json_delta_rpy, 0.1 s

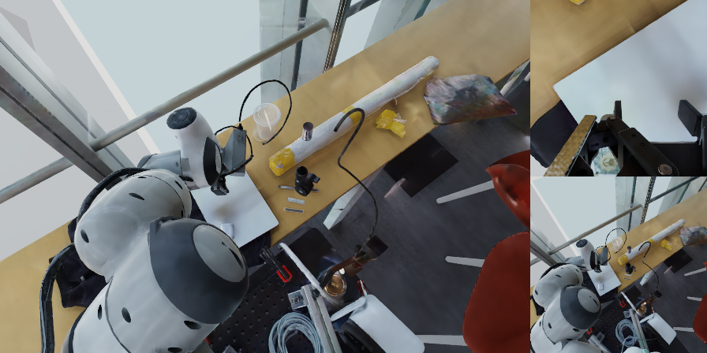R 617 -138 95, -11 -14 -98, -83 56 1, 65. Camera 231 -21 967, 34 -24 -91, -57 -82 0

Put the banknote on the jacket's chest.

{"arm": {"position": {"x": 11.6, "y": 9.2, "z": 1.6}, "rotation": {"roll": 0.9, "pitch": -0.6, "yaw": 0.7}, "grip": 0.83}}
